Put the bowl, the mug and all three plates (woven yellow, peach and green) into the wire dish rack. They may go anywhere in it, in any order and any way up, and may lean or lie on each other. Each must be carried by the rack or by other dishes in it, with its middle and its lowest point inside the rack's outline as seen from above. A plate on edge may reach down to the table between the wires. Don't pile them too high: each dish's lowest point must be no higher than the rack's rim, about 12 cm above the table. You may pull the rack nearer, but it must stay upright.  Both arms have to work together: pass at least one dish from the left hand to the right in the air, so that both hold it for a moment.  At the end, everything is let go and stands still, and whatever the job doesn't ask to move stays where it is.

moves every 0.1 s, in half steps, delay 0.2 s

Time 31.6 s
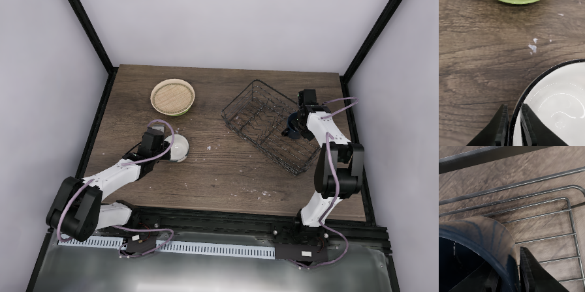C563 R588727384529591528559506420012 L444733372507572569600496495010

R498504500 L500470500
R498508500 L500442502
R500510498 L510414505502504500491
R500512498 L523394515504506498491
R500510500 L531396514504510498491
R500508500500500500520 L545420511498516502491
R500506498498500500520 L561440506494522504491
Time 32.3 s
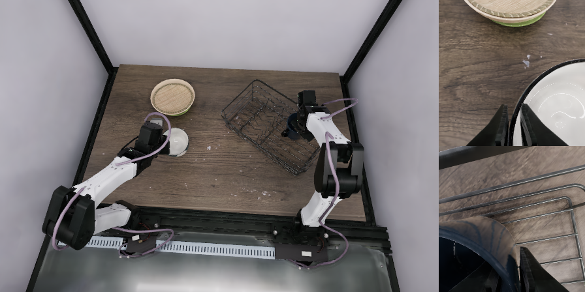C563 R588729384529591529559506420012 L445719375509568572600494494010

R500506496496500500519 L573446510492526504491
R499508488492498500500 L555468509492522504491
R499510484492500500500 L555470511494522504491
R499510484492500500500 L557466512494524506491
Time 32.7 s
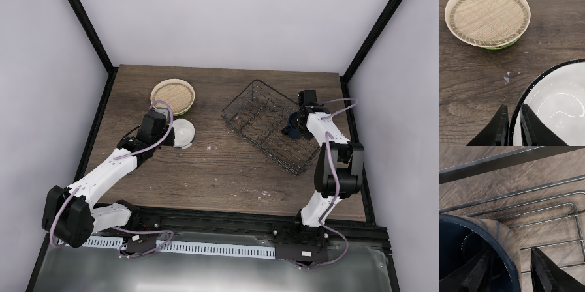C563 R589728386530590531559508420031 L455709378516568571599493485010

R499508484492500500500 L573454517496528506491
R499510484490500501500 L561458516498524504491
R499488482490500501500 L563460516498524504491
R499468482490500501500 L565466514496524504491
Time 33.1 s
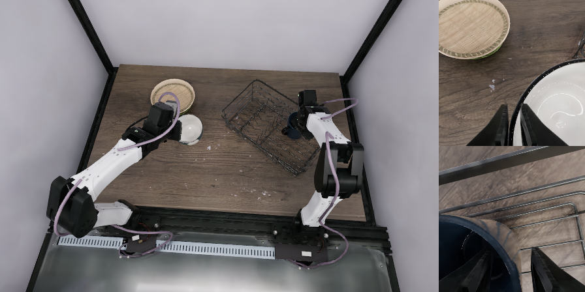C563 R589728386530590532559509420031 L463703381522569569597493475010

R501448482490500501500 L579462519496528506491
R499424484492498500511 L589490520498524504491
R497412478492496500511 L585518519496518504491
R494406472492496500507 L581548517496514506491
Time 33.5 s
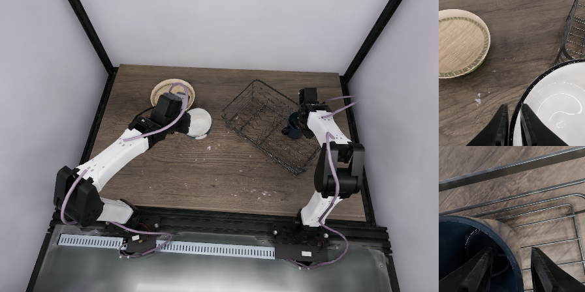C563 R589724387530590531559508420035 L473698384528569566594494466010

R466418472492482500500 L557536516498508504491
R440432472490468501500 L535508516
R436456472488466501500 L519478517508500496491
R418466477488458503500 L513470517510500495491
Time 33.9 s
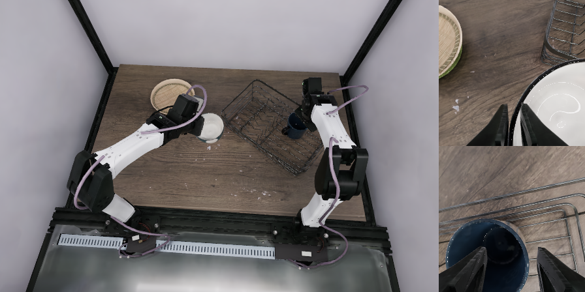C563 R587712388528590534562510422042 L481708384529575560592496460010

R413466481492454502500 L511472513508500496491
R429468482494462502500 L511474513508500496491
R421462485496458502500 L509474511508500498491
R417458487498454502500 L509474511508500498491
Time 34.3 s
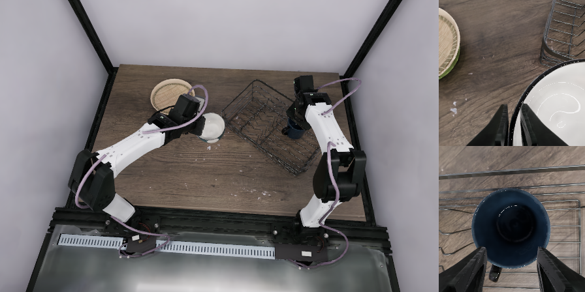C563 R575710387521591536576508435042 L482707384530574561592495460010

R429462486498460502500 L509476511508500498491
R419460487496456502500 L509476511508500498491
R417460487496454502500 L509476511508500498491
R429462486496460502500 L509476511508500498491
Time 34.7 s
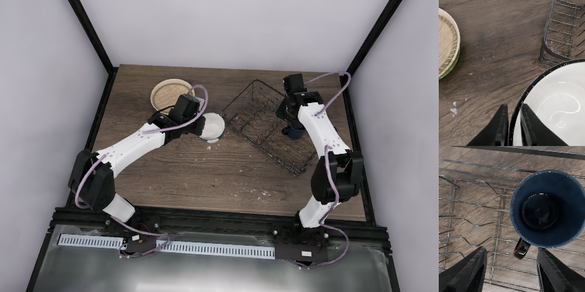C563 R565708388513591539586509450042 L482707384530574561592495460010

R421470485496456502500 L509476511506500498491
R417476483492454500500 L509478511506500498491
R429480484492460500500 L506482508
R419478487492456500500 L502494504
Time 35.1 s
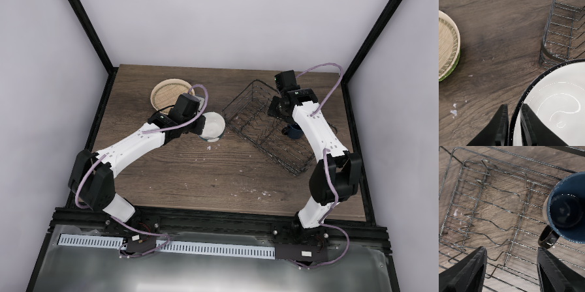C563 R554703389504590543594512467042 L482705385531572562592495460010

R417488487490454499500
R429496484488460499500
R421494485490456499500
R417492483490452499500
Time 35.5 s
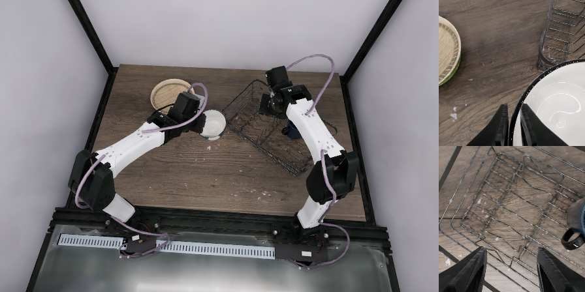C563 R542698390494589544598513487042 L483704386531572562592494460010

R429492484490458499500
R421490485490454499500
R417492481490452499500
R431494480490460499500
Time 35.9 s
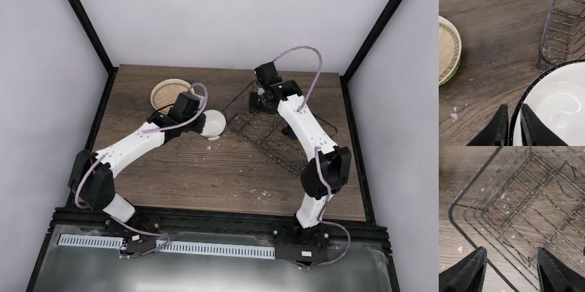C563 R532696391486589543599513505042 L483704386531572563592495461010

R423494479490456499500
R426494477490456499500
R431492480490458499500
R434500472490464499500
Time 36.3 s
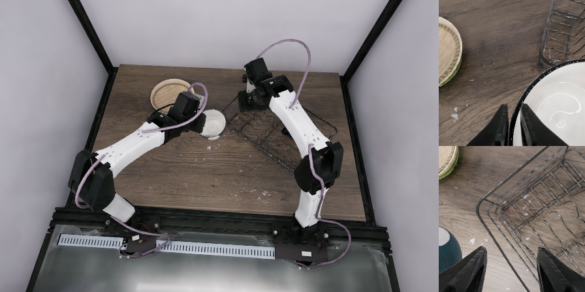C563 R521693392478589540596514523042 L483704386531571563592495461010

R446506465488472497500
R454510463488478497500
R460510468490482497500
R466508472490486497500
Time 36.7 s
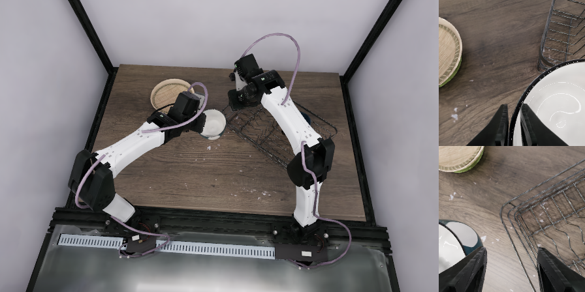C563 R513692392472589537592514536042 L483704386531571563592495461010

R472508474490486497500
R472506476490488499500
R474508474490488499500
R474508472490488499500
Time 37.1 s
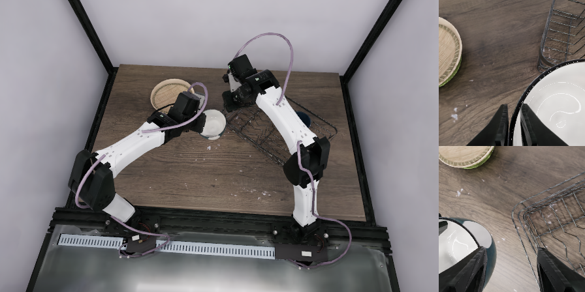C563 R509692391471589535591514539042 L483704386531571563592495461010

R476508473492488499500
R482508475492490499500
R487508477492492497500
R491508479492494497500
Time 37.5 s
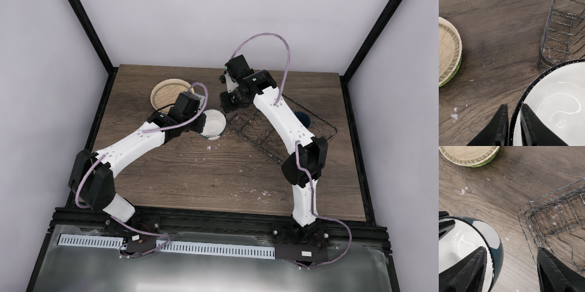C563 R507692390470589534590514542042 L483704386531571563592495461010

R491508481492494497500
R491508481492494497500
R493506480492494497500
R493506480492494497500
R493506478492494497500
R493508480492494497500
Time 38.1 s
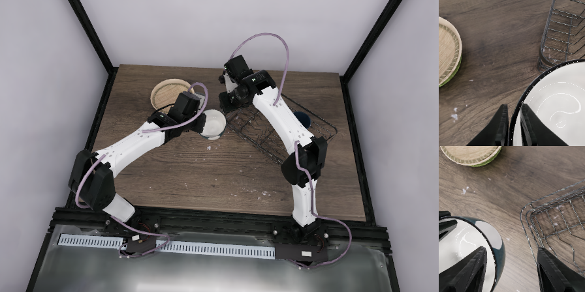C563 R506692390470589534590514542042 L483704386531571563592495461010

R493508478492494497500
R493508478492494497500
R493508478492494497500
R493508478492494497500
R493508480492494497500
R493508482492494499500
R495506488494496498500
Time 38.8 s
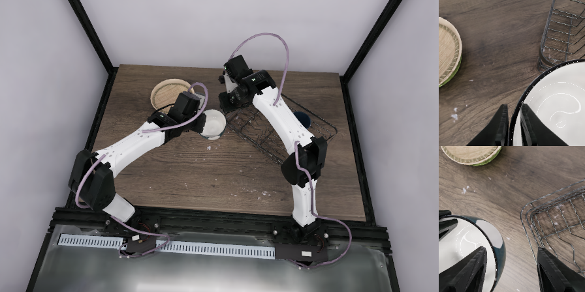C563 R506692389470590533589514542042 L483704386531571563592495460010

R499504490
R500502492
R498502494
R498502494
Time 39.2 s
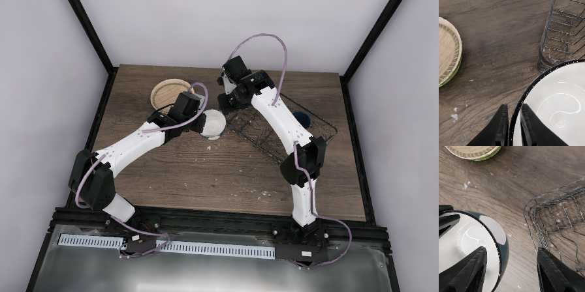C563 R506693388470590532589514543042 L483704386531571563592495460010

R498502494
R498502494
R498502494
R498502494
R498502494
R493520484
R488538475
R486556471
R490548475
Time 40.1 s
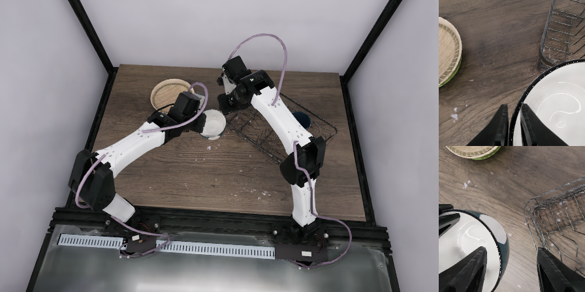C563 R505696387471591529589514544042 L483704386531571563592495460010

R494506492510502507500
R496488502515506511500
R496484504515506511500
R498494498513506509500
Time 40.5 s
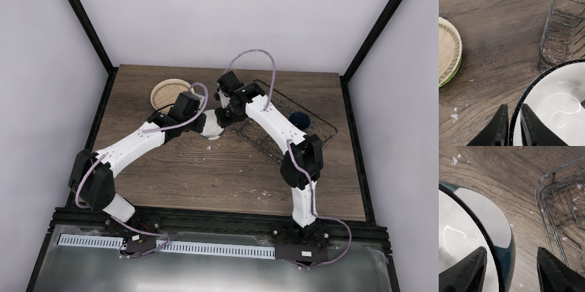C563 R504707383473593525588514545042 L483704386531571563592495460010

R498498496508506507500
R498492498508506507500
R502484500508506505500
R504482500508506505500
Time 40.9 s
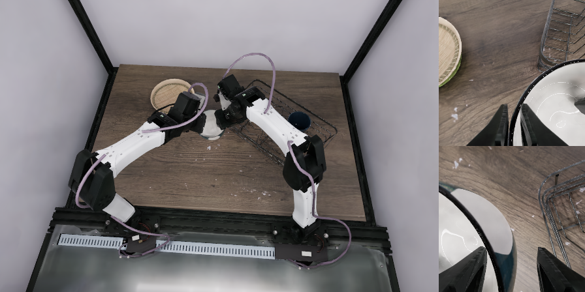C563 R503709383471592526588514545042 L483704386531572563592495460010

R500470504506506504460
R497460508506504504460
R504462508506506502474
R500464504504498504483 L496500502
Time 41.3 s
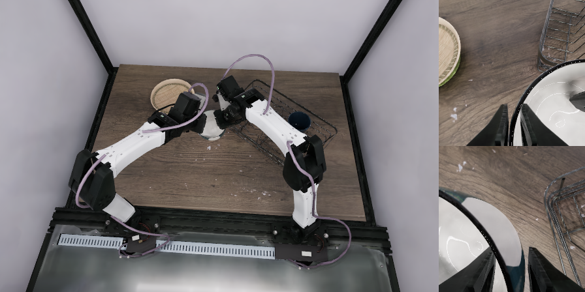C563 R503709384472592528589514543018 L484704385531571563591495460009

R496474500504498506483 L494508498
R494476498502496506483 L492508499
R494476498502496506490 L492510499
R494476498502496506490 L492510499
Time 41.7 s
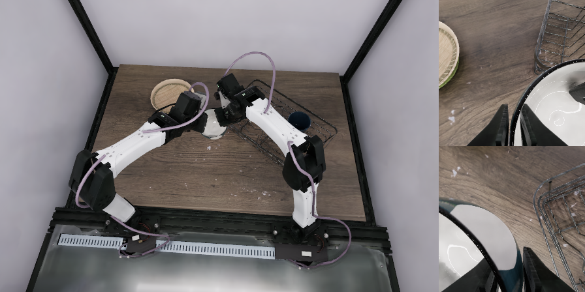C563 R503708384473592529590513542017 L484703386532570563591494460009

R494476498502496506490 L492508499
R494476498502496506490 L492508499
R494478498502496506490 L492508499
R494478498504496506490 L492510499
R494478498504496506490 L492510499
R494478498502496506490 L492510499
R494478498502496506490 L494508498
R494478498504496506490 L494510498
R494478498504496506490 L494508498
R494478498502496506490 L494508498
R494478498504496506490 L494508498
R494478498504496506490 L494510498
R494478498504496506490 L494510498
R494478498502496506490 L494508498
R494478498504496506490 L494508498
R494478498504496506490 L494508498
R494478498502496506490 L494508498
R494478498502496506490 L494508498
R494478498502496506490 L494508498
R494478498504496506490 L494508498
R494478498502496506490 L494508498
R494482498504496506490 L492508495496500504492
R492486499504496508490 L490508493494500506492
R492486500504496508490 L490508493494500506524
R492486499504496508490 L490506493494500506524
R494486498504496508490 L490506493494500506521
R496486500504498506486 L498502494
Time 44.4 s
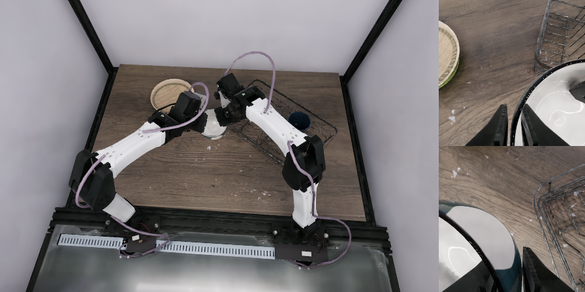C563 R503707384472591529589514543015 L483703386531571563591495460031

R498486500504500506486 L496478496
R498486502504502506486 L490456499
R500488502504502506490 L482430503496496498511
R500488502504502504490 L476418503496496498511
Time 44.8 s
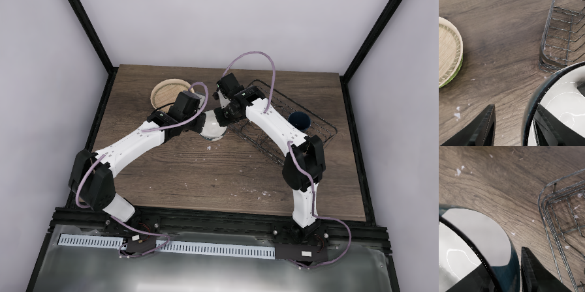C563 R502707384471591529588514545014 L482702386530572562591497459032

R502488500 L474420504498494496507
R530478494502504502490 L466458504493484488500
R556466491500506502490 L460504498485478481500
R558462490500506502490 L467524490483480481500
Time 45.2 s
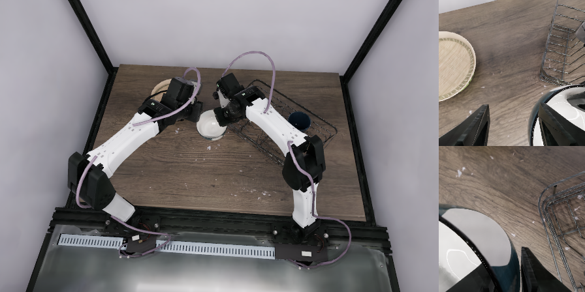C563 R502707384471591529588514545014 L478689390530570565592496462042

R577456487502508502490 L469532490483476477500
R589454484504508502490 L477530491484476473500
R599458478502506500490 L478530495486474469500
R575464481 L486518497490478473500
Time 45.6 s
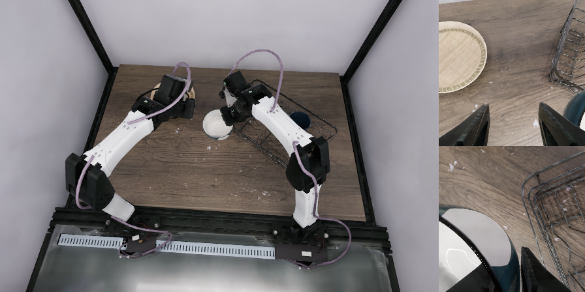C563 R511705383473592528589513543014 L472693391528573563595488472042

R573468483500504500490 L488516499492478470500
R575474479 L490514501494476468500
R586476473498504498490 L482522503492474466500
R571476476 L486516501492478472500
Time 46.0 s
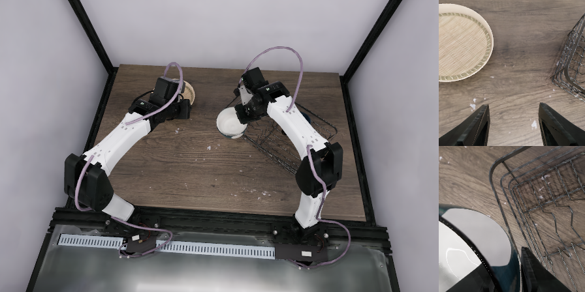C563 R522701382475593528590512541014 L468697392528573562596478482042

R577474479 L488516503492478472500
R577478477500504500490 L488516503492476470500
R588484470498504498490 L482526503490474469500
R570486474 L486520499492478472500
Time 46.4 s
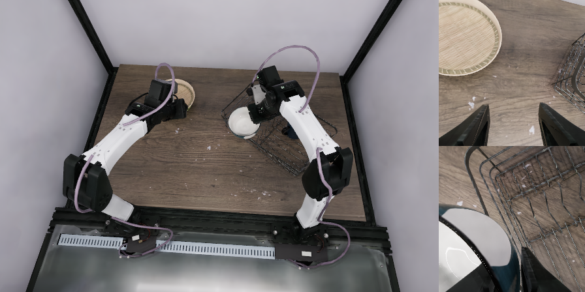C563 R533699381477593527591511540014 L464701394529572563595469493042

R574490473498504498490 L488518499492478472500
R574496473 L490516501492478470500
R586500469496502498490 L484522503492474466500
R568498474 L488516501492478472500
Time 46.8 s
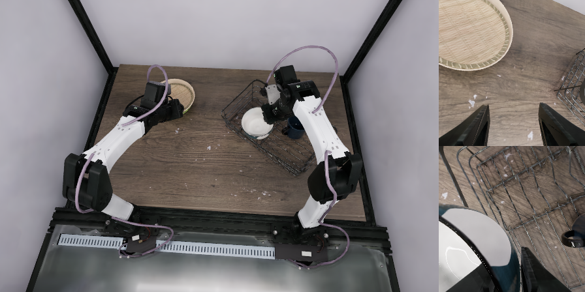C563 R545698379479594526592510538014 L460705395529572563592460504042

R568504474498504498490 L488520501492478472500
R566514472 L490518503492478470500
R578526467496502498490 L482528505490474469500
R565518476 L488524501490478473500
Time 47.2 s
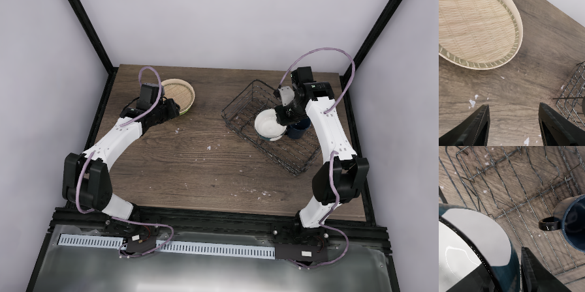C563 R556700377482595525593509536014 L456707397529571565586452514042

R561522482 L490526503490478473500
R557530482502500500490 L492532502490478471500
R565546480500502500490 L484540505486474469500
R553532487 L488538501486478475500
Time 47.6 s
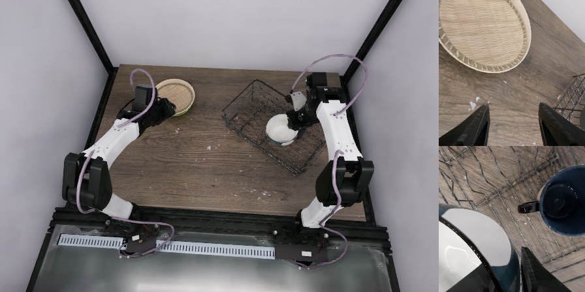C563 R566704374483596522593508535014 L451709398529569566579444524042

R550538491506504500490 L486542505486476471500
R542548493506500500490 L484550505484474467500
R534550492 L482550505484476469500
R528558494 L474556508482470465500
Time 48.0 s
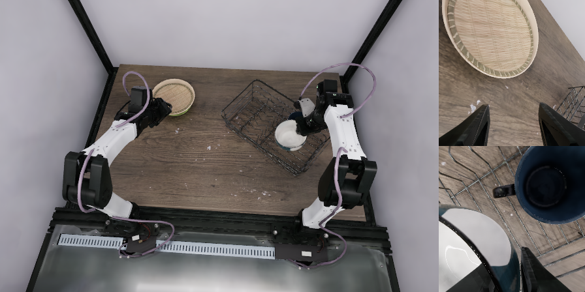C563 R575712373485597521594508533014 L447712400529568567570437534042

R518562501506502500490 L477556509484468461500
R508554501506502502490 L486548505486474467500
R502554500 L484550505484472467500
R502550504504504502490 L486544507486474467500
